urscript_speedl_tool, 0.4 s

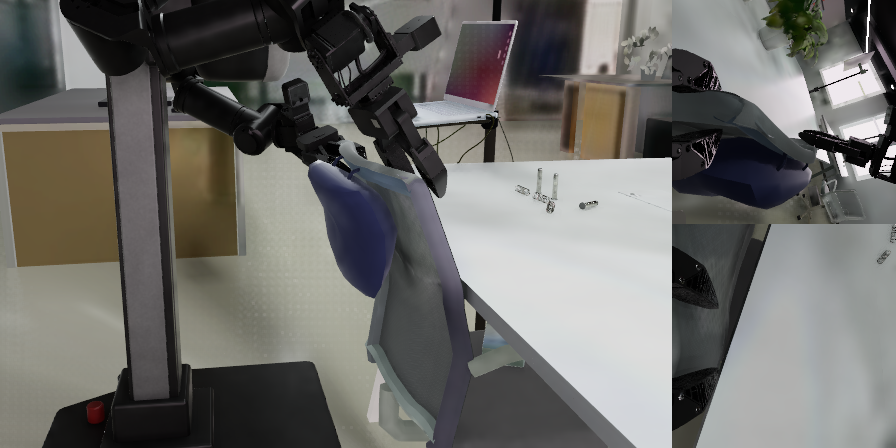R 132 204 1018, 50 83 25, 46 -1 -89, 60. L 36 223 1332, 50 16 -85, -84 32 -43, 29. Camera 333, 0 24 97, 100 0 0

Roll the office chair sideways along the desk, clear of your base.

speedl(in_tool([-0.035, 0.100, -0.023, -0.12, -0.07, 0.18]), a=5) # right
rq_move(90) # right
speedl(in_tool([0.026, 0.035, 0.104, 0.02, 0.02, -0.02]), a=5) # left
rq_move(183) # left
